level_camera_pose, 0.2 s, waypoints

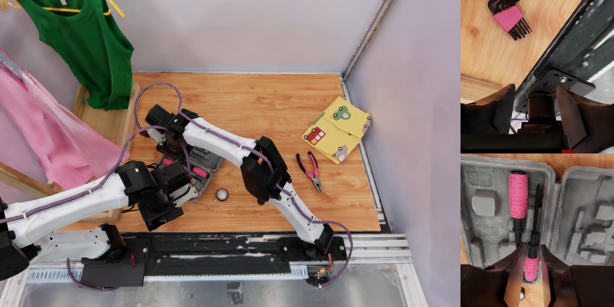R -152 782 389, -28 95 15, 42 -2 91, 20. L -213 747 180, 1 100 0, 49 0 -87, 54. Camera 844, 1 88 47, 100 -2 0
R462695347472595515542498591020 L447687295501600500549500413054

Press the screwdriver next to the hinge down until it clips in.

R465692346473595515544498590019
